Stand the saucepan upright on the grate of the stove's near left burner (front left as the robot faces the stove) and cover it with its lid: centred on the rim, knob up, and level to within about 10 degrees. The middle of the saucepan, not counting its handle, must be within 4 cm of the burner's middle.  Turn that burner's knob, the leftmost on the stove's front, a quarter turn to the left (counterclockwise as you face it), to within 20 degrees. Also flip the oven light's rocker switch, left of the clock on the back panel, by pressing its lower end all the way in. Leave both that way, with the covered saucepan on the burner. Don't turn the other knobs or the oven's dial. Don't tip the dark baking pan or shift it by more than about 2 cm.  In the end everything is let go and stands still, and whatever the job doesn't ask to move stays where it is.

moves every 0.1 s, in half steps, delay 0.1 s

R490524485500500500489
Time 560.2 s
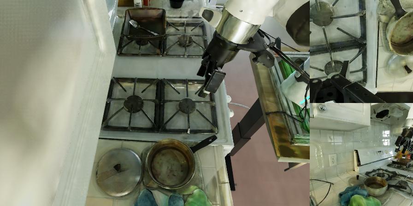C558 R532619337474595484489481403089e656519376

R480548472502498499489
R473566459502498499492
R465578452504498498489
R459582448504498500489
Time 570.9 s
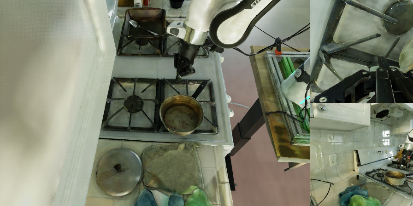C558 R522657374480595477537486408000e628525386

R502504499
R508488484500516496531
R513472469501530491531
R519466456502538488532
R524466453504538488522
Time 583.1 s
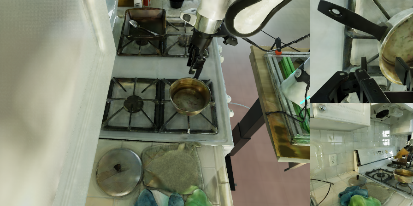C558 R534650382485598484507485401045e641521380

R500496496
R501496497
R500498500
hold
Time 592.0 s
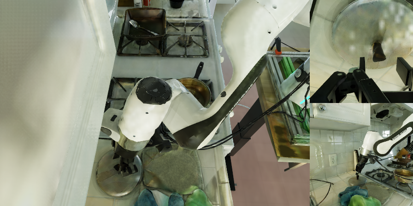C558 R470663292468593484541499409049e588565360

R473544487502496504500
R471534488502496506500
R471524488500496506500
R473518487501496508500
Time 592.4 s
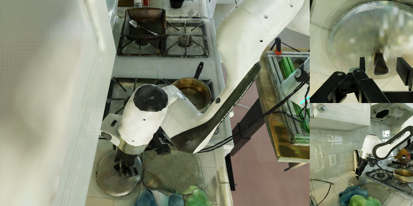C558 R470667292469594485541498409049e587569359

R474514489501496508500
R473512487501496508500
R473512487501496508460
R473512487501496508460
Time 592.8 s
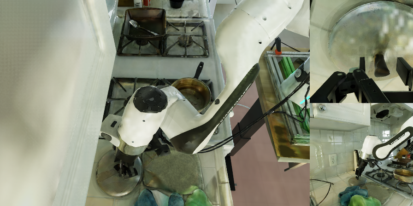C558 R470668292469594485541499409045e586570358

R478512488500496506460
R484508492500496504465
R488502496499498503475
R496500500500500500479
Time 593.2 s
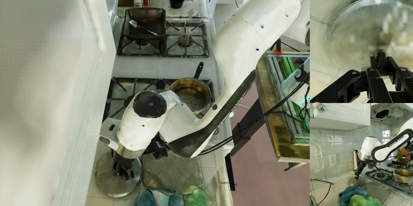C558 R467669290466593485542500409020e586572357

R499500503500500500479
R503500503500500500479
R505500502
R505500502
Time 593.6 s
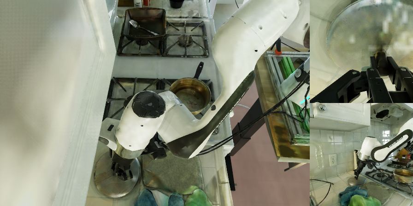C558 R466669290466593484542500409020e586572357

R505500502
R505500502
R505498502
R505494502
R508484503
R510474504
R519460510
R529444514
R538434519
R547430524
R541446522
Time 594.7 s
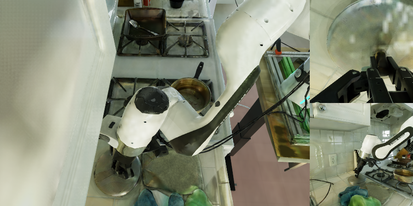C558 R468663291465592485543502410020e587568358

R537462517
R530478509
R524486505496502495490
R519486503496504495490
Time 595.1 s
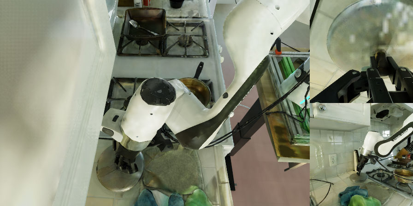C558 R471660293465593485544502410020e589563359

R514484503497504497490
R513484499
R510486498
R507492497
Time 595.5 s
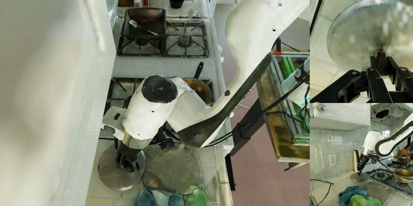C558 R472659294466593485543501410020e590561360

R504498498
hold
R498504501
R497504499
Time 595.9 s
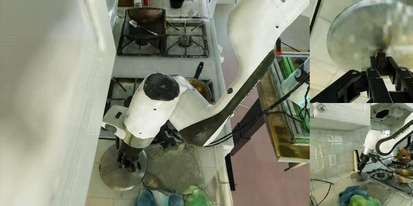C558 R473658294466593485542500409020e591560360

R497502499
R497502497
R497502497
R497502497
R497502497
R497502497
R497502497
R497502497
R497502497
R497502499
R497502499
R496500500
R495500498
R495500498
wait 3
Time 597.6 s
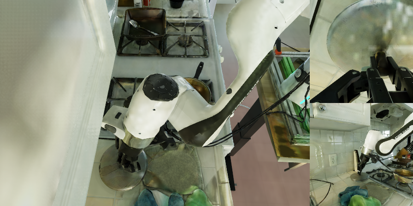C558 R472659293466593484542500409020e590561360

hold
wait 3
R521492524501496497490
R540484546501492497490
R559476566503486497490
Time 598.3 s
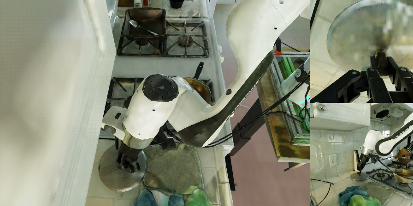C558 R473659294466593484543500410020e591560361

R557474561501488497490
R570468565501488497490
R579466567501486497490
R590466573501484497490
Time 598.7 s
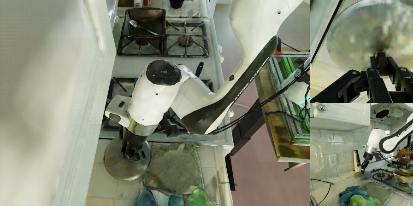C558 R477656302468594484547501412020e594553366

R577472562502486499490
R581472566502486499490
R585470567502486499490
R591468575501484497490
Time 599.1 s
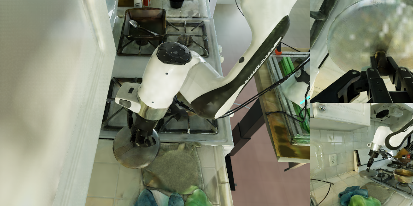C558 R485653310471594483552500415020e599546372

R577474562502488499490
R577472568503488501490
R582472568503486501490
R589472576502484499490
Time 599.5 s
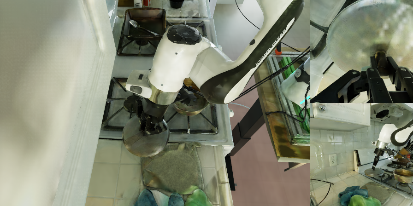C558 R492649318473595481557500418020e605539377

R573476563503488501490
R575478569503488501490
R581482571503488501490
R588482579503486501490
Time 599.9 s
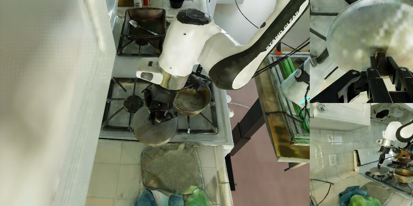C558 R500646326476595479562498421020e612534380

R573486567505490502490
R574488571506490504490
R580492573506488504490
R588494583505486502490
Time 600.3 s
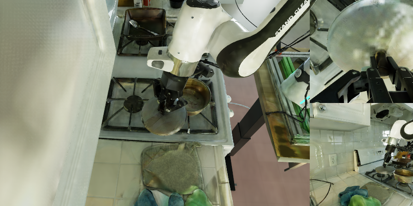C558 R508645334478595478566498425020e620529382

R571496573508490503490
R572498576508490503490
R577502579508488503490
R583506583507488501490
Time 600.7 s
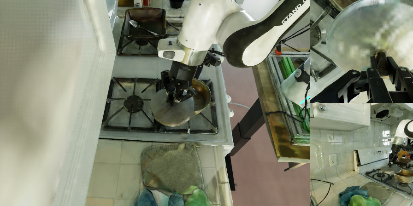C558 R515644342480595476570497429020e627525381

R571504575509492501490
R567504570509492501490
R564502560509492501490
R560504558508494499490
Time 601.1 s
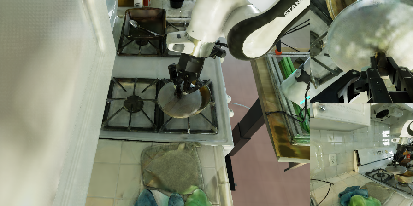C558 R522645350480595476574498432020e633523380

R557502555508494499490
R551502551506496500490
R545502547506496500490
R542502545506498500490
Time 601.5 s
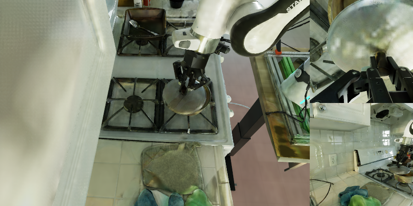C558 R526646353481595477576499435020e636522378

R540502544506498500490
R540502544506498500490
R540502544506498500490
R536500540
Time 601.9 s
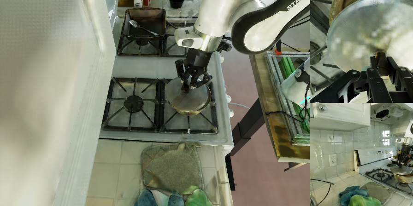C558 R528646355482596477577499436020e638522378

R531500535
R528500532
R527500528
R527500528
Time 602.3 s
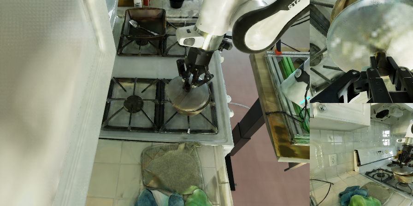C558 R528646356482596477577499436020e639522377

R527500528
R523498525
R516498517
R508498510
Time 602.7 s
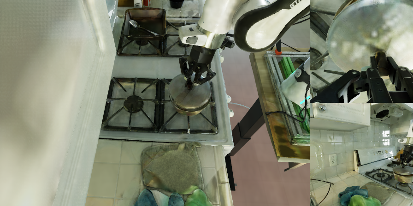C558 R531646359482596479577500436020e641521376

hold
hold
R497502497
R497502497
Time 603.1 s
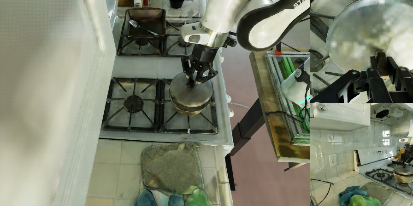C558 R532646360482596480577501436020e643521375

R497502497
R497502497
R497502497
R497502497
R497502497
R495502498
R495502498
R495500498
R495500498
R495498498
R495498498
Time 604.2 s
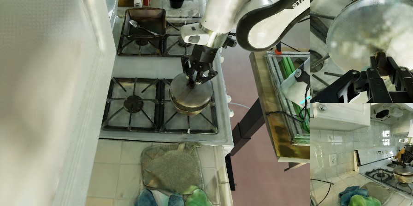C558 R532646360482596479577500436020e642521376

R496498500
hold
hold
hold
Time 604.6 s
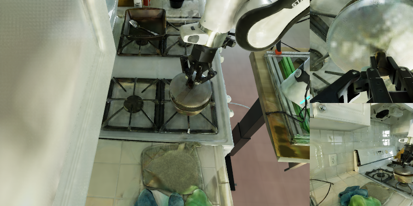C558 R532646360482596479577500436020e642521376

hold
R502506499
R502512499
R502512499
R501516497
R499516498
R494516496
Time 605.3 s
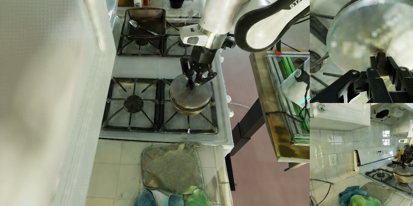C558 R532648359483596478577499436020e641521377

R491514493
R487514490
R487512488
R488512487
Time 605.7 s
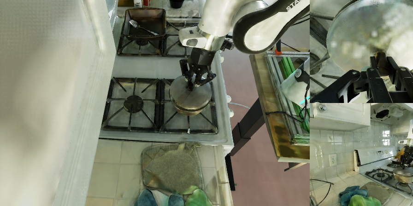C558 R532649359484596478577499437020e639522378

R488512487
R492512490
R494512491502504504490
R495512493499504507490
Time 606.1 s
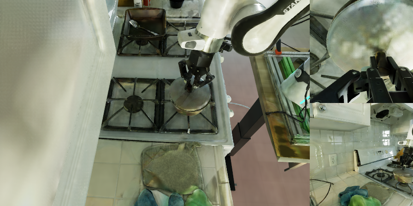C558 R531651359484596478578499437020e637522379

R498514494497504508490
R503516497493502509490
R506518500494502511490
R508518503494502511490
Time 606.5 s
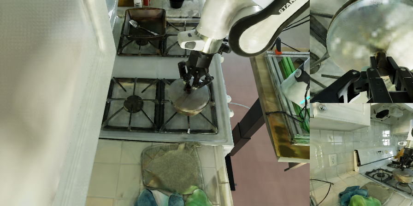C558 R530652358481595474577498436020e636522379

R509520505495502513490
R508522503497502510490
R510524503500502506490
R509528501
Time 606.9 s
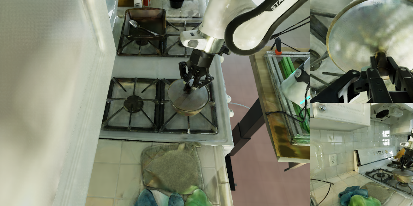C558 R530653359477593470577499436020e636522379

R500500500500500500490
hold
hold
hold
R500500500500500500524
